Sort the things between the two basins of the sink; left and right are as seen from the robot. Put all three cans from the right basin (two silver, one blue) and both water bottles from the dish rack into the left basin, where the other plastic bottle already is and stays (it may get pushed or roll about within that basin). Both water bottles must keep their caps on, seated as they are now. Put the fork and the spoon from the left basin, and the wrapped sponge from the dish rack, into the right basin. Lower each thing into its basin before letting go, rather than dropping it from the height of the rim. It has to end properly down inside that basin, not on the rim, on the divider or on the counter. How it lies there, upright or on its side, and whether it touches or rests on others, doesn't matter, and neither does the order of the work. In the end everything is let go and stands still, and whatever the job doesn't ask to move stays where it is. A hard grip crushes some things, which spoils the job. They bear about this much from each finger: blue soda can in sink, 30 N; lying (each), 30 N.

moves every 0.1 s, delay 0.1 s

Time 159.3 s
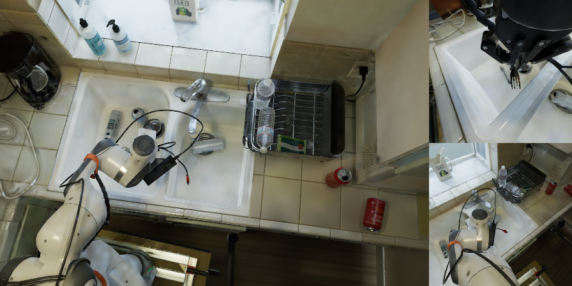C573 R428817331479597512422491438011e405694226

R548483504508521498490
R551487505508521498490
R552491506508521497490
R553496507507522498490
R554499508507522498490
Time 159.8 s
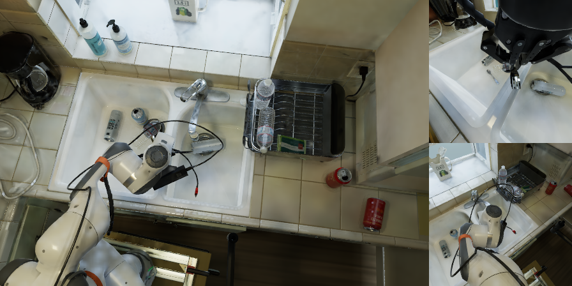C573 R447811331486596525407496462011e403695223

R554504509506521498490
R554509510506521498490
R553516512504520499490
R553521513503520500490
R552526514502519500490
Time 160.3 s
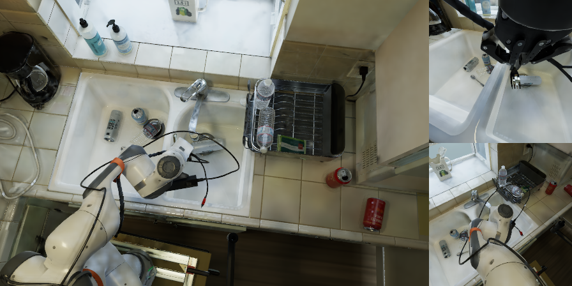C573 R464812331495594533401499488011e407694227

R552528517502518500490
R551531519501516499490
R551533519501515499490
R550536519500514499490
R549539519500514499490
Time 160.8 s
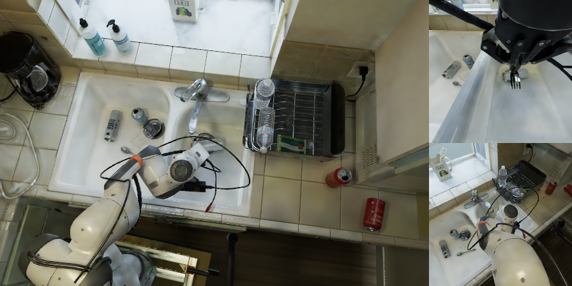C573 R477820332501594534400499508011e416694235

R548541518501513498490
R546543517501512498490
R545546515502511498490
R544547514502510498490
R542549514502509498490
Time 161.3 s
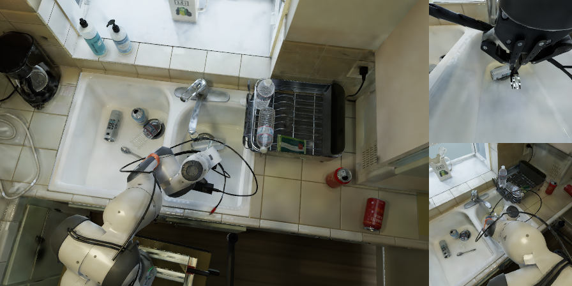C573 R491833334508594533404499526011e433698246

R541550513502509497490
R539551513503508497490
R537553512503507497490
R534555512503506497490
R532555512504506498490
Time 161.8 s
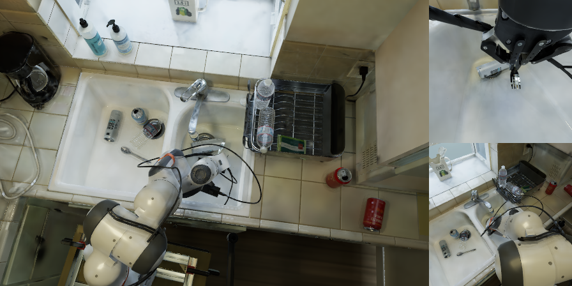C573 R500846334513593534407500536011e446705254

R525543512503504498490
R521540513503502498490
R519536513503501497490
R517534513503500497490
R515531511502500497490
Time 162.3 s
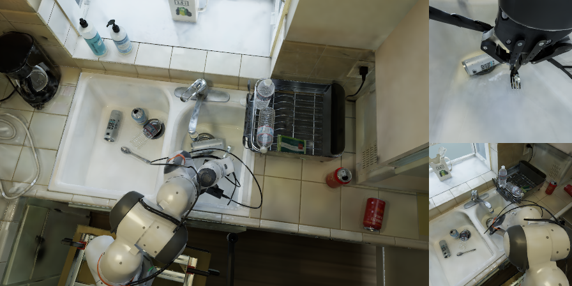C573 R506860335515592535410498543011e458714260

R514529510502499497490
R512526510502499497490
R511524509502498497490
R510523508502498497490
R510522508501498497490
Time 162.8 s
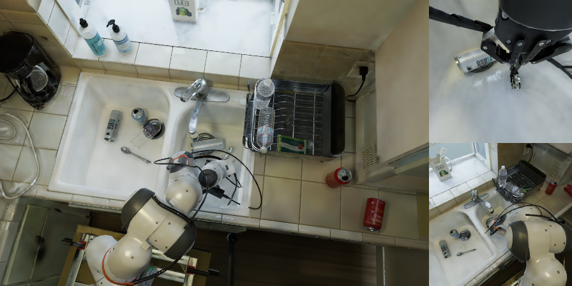C573 R507865336515592535410498544011e463719262

R510521508501498497490
R510520508501498497490
R509518507501498496490
R509516506501497496490
R508514505501497496490
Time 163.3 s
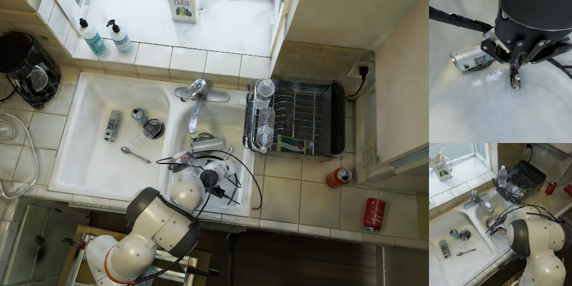C573 R508868337515592536411497545011e465721263

R508512505501497496490
R508511505501497497490
R508511505501497497490
R507511504500498497490
R505510502
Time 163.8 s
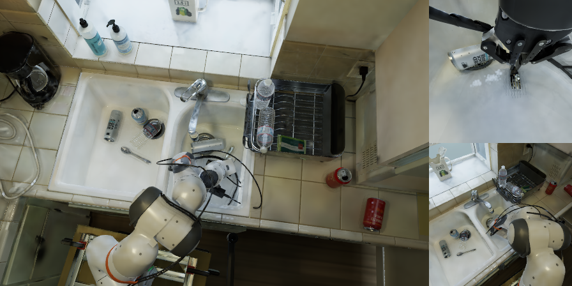C573 R509870338516592537410499543011e467723264

R503506501
R501502501
hold
R499502499
R499502498
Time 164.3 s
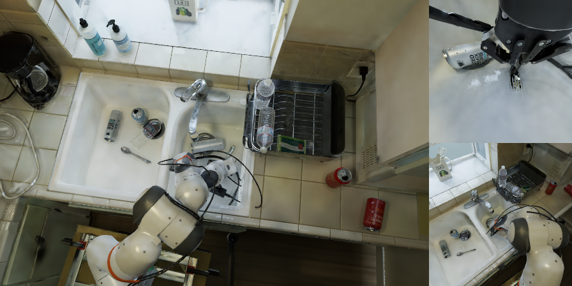C573 R510871339518591537409500543011e468725265

R498502498
R498502497
R498502497
R498502497500500501523
R498502497500500501523
